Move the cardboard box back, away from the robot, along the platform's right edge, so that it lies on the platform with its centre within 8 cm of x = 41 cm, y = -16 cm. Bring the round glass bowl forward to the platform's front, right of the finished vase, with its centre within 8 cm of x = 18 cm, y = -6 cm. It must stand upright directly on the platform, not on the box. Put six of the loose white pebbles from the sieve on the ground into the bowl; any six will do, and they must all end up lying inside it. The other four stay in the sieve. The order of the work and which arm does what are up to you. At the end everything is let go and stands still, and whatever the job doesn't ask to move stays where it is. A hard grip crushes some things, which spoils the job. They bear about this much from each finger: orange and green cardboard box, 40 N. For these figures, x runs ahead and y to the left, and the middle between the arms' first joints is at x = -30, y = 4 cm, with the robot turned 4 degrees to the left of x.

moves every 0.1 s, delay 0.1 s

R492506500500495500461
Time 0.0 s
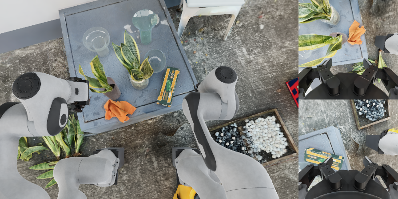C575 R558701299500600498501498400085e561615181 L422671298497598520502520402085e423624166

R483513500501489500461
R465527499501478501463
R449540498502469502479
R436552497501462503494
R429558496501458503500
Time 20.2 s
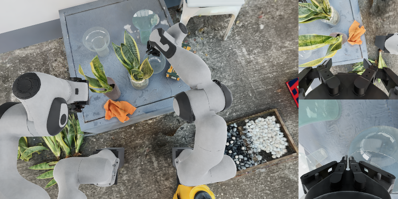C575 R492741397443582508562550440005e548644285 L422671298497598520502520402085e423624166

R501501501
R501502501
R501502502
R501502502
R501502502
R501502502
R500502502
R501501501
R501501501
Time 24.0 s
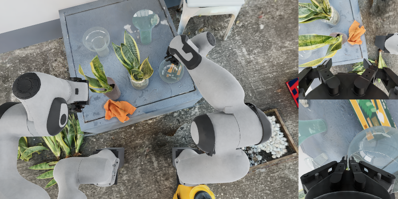C575 R522722371449584520545546423005e557616254 L422671298497598520502520402085e423624166

R488487445505511502496
R488494446505511502496
R489501448505512502496
R492499460505510502496
R495506469504506501496
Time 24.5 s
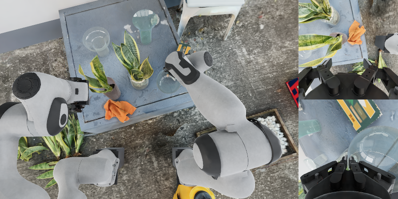C575 R519726354451583527534546418005e556611243 L422671298497598520502520402085e423624166

R496511479505503501496
R498515487505502501496
R498517493505502501496
R497516497504502501496
R496510499504502500496
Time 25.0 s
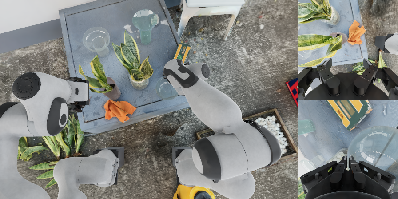C575 R519733349451583528533547418005e555611242 L422671298497598520502520402085e423624166

R496506501504502500496
R495503502504502501496
R495500503505502501496
R495500504505502501496
R495500505505502500496
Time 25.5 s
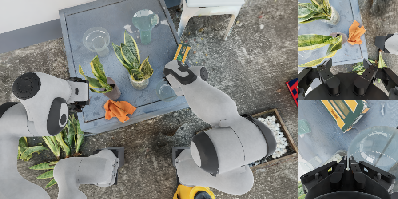C575 R520740347451583527533547418005e554612246 L422671298497598520502520402085e423624166

R495500505504502500496
R494501505504502501496
R494498505504502501496
R495497503504502501496
R495497503504502500496
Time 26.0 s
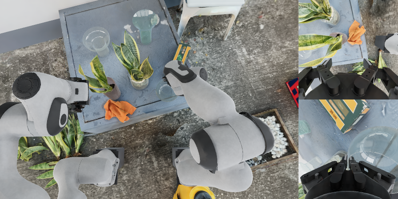C575 R520741348451583528533547418005e554613248 L422671298497598520502520402085e423624166

R495498502504501500496
R495498502503501500496
R495498502503501500496
R496498502503502500496
R497498502
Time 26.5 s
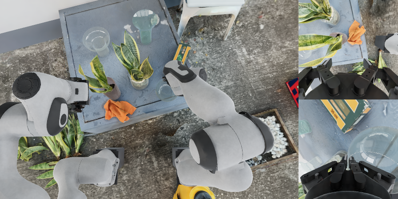C575 R519741348452582530533549419005e554613248 L422671298497598520502520402085e423624166

R498498501
R500498500
R500498500
hold
hold
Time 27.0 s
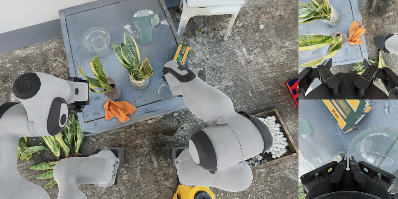C575 R518741349452582532532550419005e553613248 L422671298497598520502520402085e423624166

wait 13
R501499500500500501534
R501499500500500501534
R501499500500500500533
R501501498499499500520
R501504496499499500508
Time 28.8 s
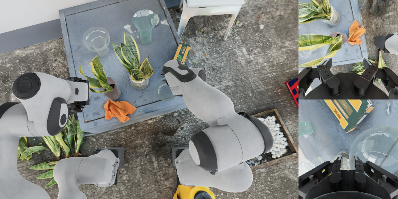C575 R518739350452581533531551420038e553613247 L422671298497598520502520402085e423624166

R501506496
R501506496
R501505496
R501505497
R501504498
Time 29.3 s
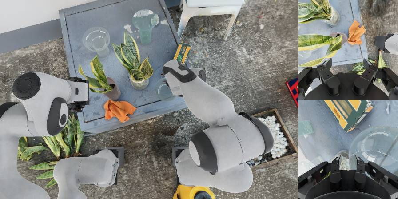C575 R518740349451581532531551419038e553613247 L422671298497598520502520402085e423624166

R501503500
R501502501
R501501501
hold
hold
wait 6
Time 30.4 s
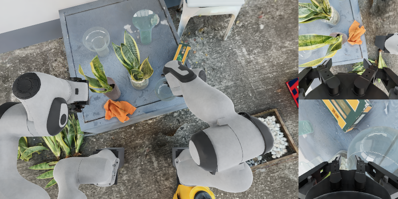C575 R519741348451581532532550419038e554613247 L422671298497598520502520402085e423624166

hold
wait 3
R505491497
R510483493
R523464484
R532446474
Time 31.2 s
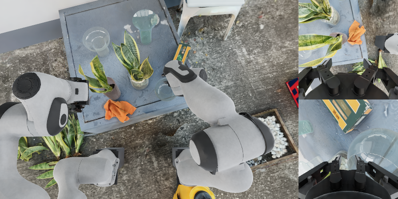C575 R520740349452582531533550420038e554612245 L422671298497598520502520402085e423624166

R545441456497505498500
R552442440494507494500
R557461432492509491500
R558479431491510489500
R560506440490511488500
